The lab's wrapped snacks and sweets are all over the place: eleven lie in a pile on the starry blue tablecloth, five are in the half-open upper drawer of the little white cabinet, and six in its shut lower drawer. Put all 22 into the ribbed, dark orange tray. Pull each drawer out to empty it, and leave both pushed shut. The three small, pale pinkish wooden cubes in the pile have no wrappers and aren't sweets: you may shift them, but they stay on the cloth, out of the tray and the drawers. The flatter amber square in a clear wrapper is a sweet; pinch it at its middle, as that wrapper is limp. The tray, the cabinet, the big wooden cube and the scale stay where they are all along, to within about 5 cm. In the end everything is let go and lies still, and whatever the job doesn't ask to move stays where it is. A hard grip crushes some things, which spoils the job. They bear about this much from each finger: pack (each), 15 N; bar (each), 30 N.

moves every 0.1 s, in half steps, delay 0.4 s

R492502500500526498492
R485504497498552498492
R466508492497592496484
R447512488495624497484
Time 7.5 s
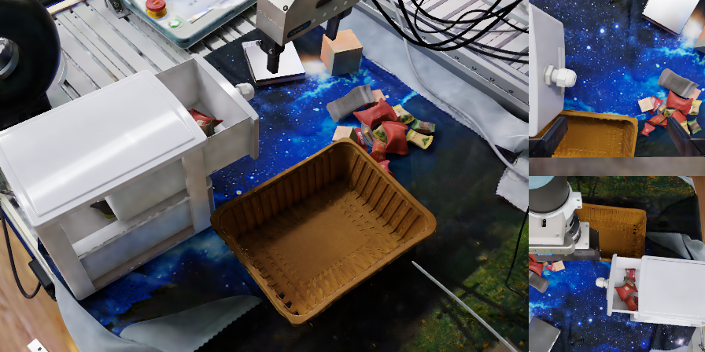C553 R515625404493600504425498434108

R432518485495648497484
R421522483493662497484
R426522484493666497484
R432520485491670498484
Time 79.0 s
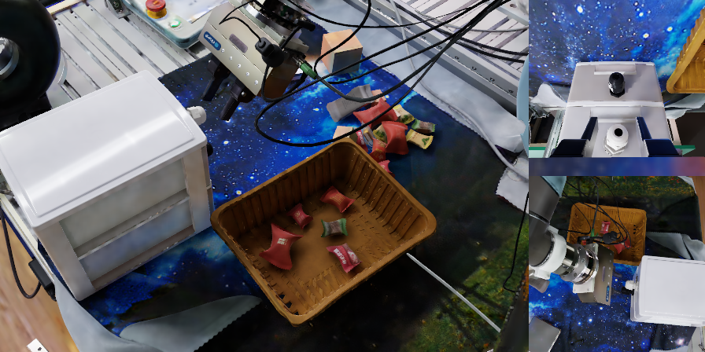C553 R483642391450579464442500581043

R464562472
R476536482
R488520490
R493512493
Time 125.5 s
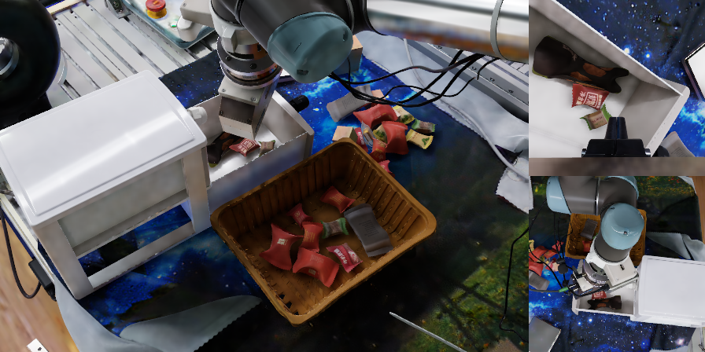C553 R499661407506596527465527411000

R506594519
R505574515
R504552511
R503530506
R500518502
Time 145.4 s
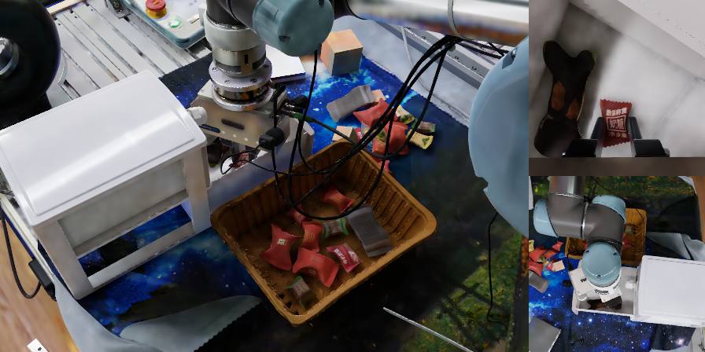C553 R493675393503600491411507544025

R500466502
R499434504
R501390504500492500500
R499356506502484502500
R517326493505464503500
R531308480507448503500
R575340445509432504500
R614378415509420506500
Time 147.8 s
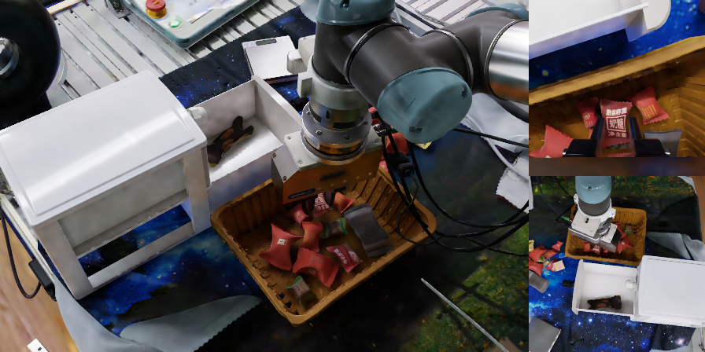C553 R523673371500600501405500469025

hold
hold
hold
hold
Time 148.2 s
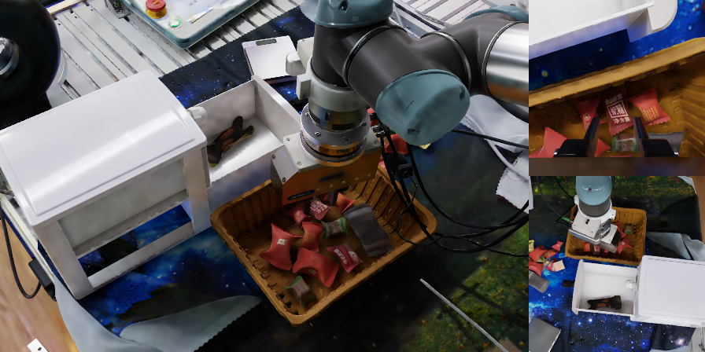C553 R523674371500600501405500468036

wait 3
R498468502500504502500
R498438502500508502500
R491402508501530504500
R484374513499550506500
R454372537498590513508
R428378561499626516508
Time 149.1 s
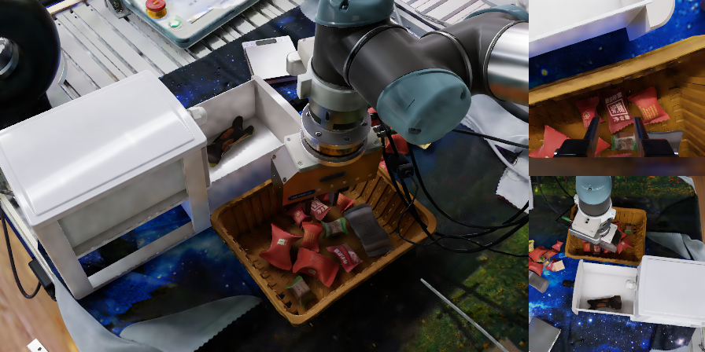C553 R523673370500600500405500469036

R393394592502642520505
R369410615504650520500
R362426620506644519500
R362436618507638517500
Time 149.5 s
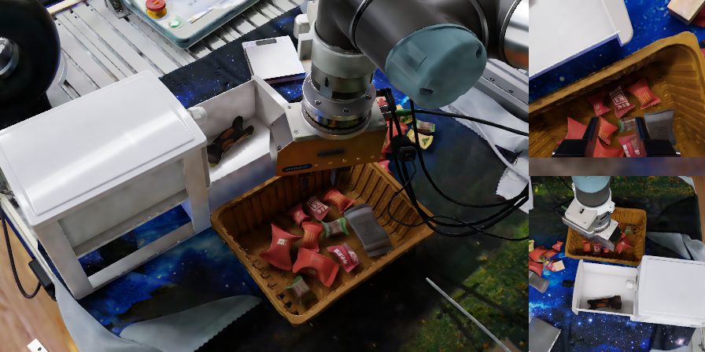C553 R521660372498600501401498488041

R386452597507604513500
R411464576506574509500
R440478550505544505500
R463488530502524502500
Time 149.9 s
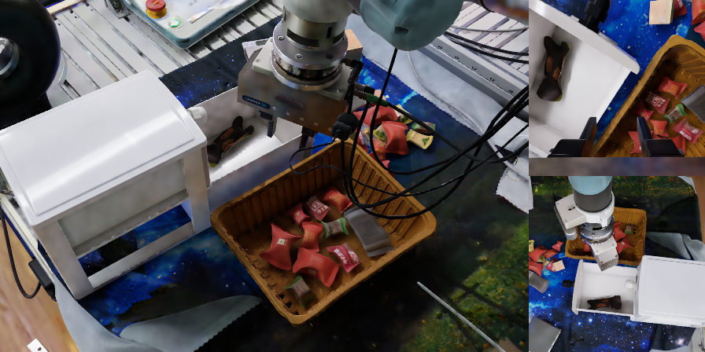C553 R508648385492599506412490547043

R479494516502512502500
R487498509
R493500503
R494502503
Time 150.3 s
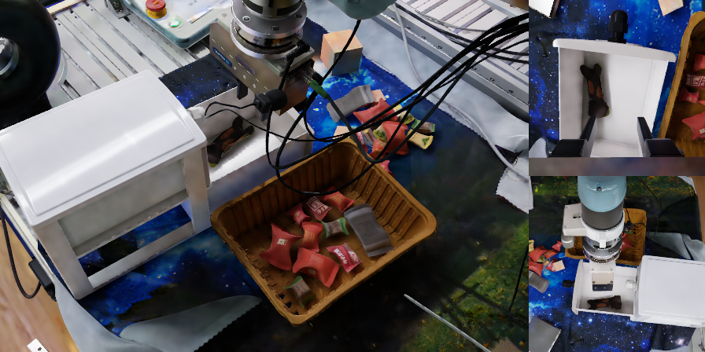C553 R496643395491599512435485575043

R496502501
hold
hold
hold
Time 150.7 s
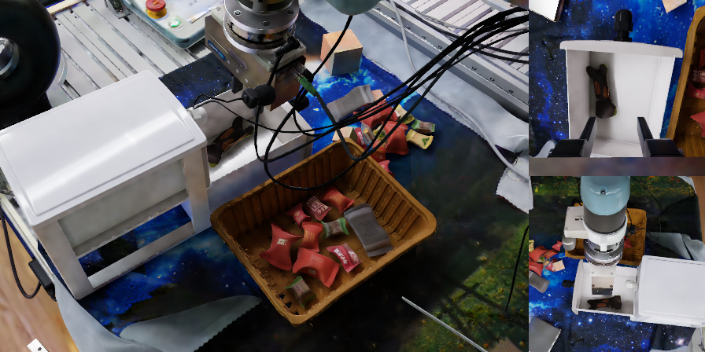C553 R495642396491599513438484577043

hold
R483520516
R464540533
R448582547
R440616556
R453646544
R469664530
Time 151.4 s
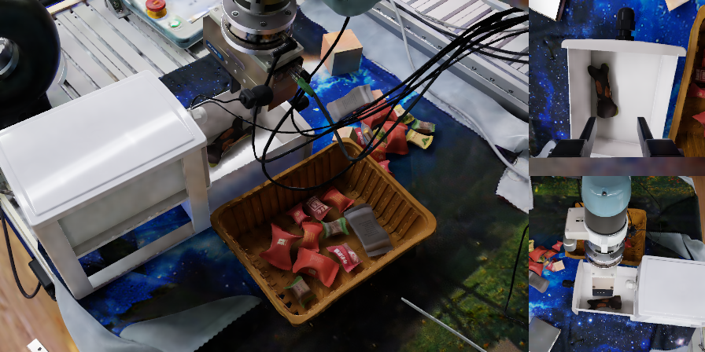C553 R494643397490599513438484577043

R487644515
R495614507
R498580502
R500556502
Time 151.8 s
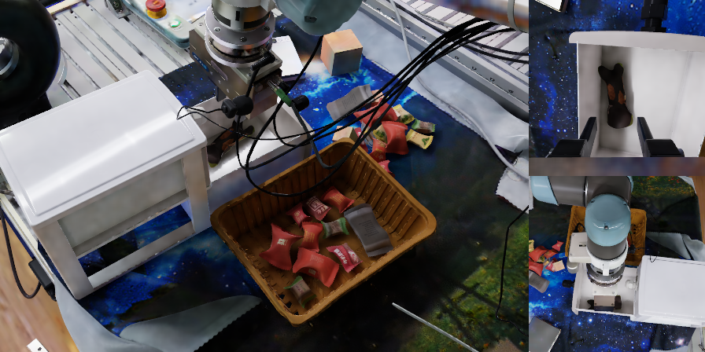C553 R488652402490599513438484577043

R500540500
R502534500
R502524500
R502516500
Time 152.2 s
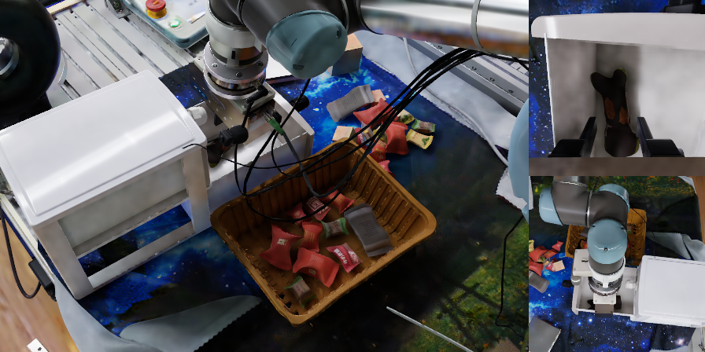C553 R486670404490599513438484577043

R502510498
R502506498
R510504488
R520502476
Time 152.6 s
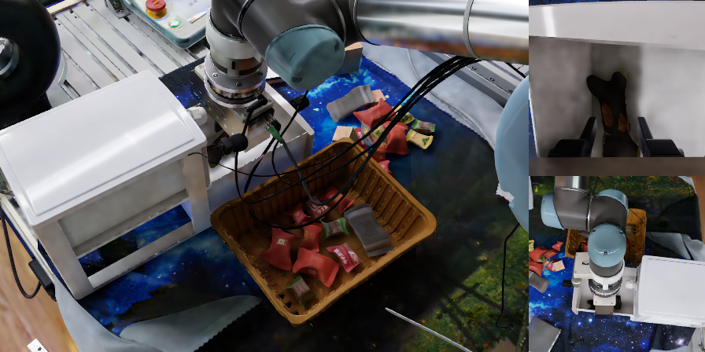C553 R486673405490599513438484577043

R518500476
R517496481
R510496488
R507496495
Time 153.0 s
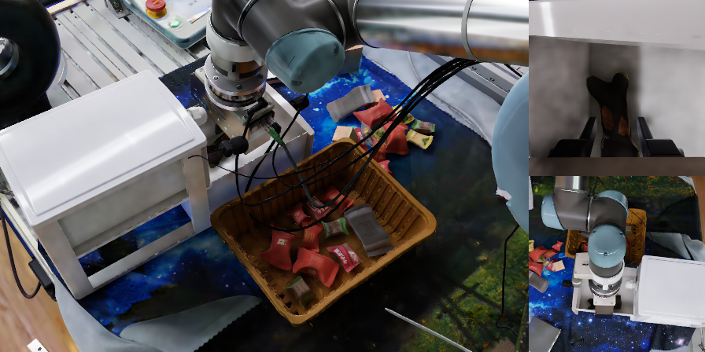C553 R486674404490599513438484577043

R502500500495498495500
R500502502490496492500
R500504502490496492500
R498504502491496494500
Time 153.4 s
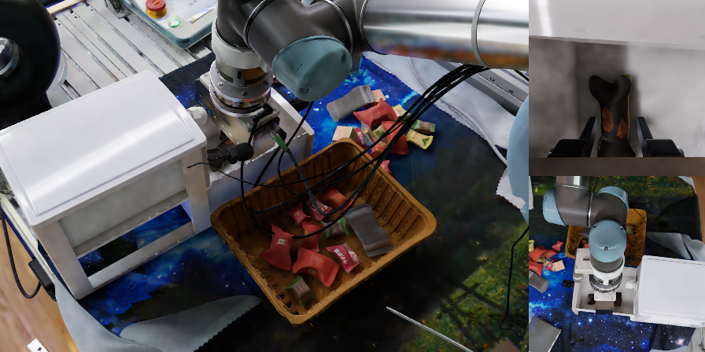C553 R488675401491599513438484577043

R498502502495498495500
hold
R498502500498498498495
R498500500500498498495
